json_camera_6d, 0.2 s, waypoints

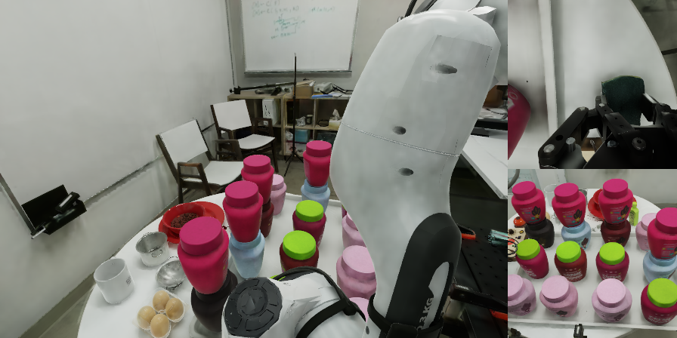R 31 458 438, 9 89 45, -29 46 -84, 41. Camera 638, -6 -88 -46
{"arm": {"position": [0.031, 0.458, 0.438], "rotation": [0.953, 0.054, -0.298, -0.289, 0.456, -0.842], "gripper": 0.041}}

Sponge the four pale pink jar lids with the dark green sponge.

{"arm": {"position": [0.024, 0.469, 0.441], "rotation": [0.950, 0.086, -0.300, -0.305, 0.459, -0.835], "gripper": 0.001}}
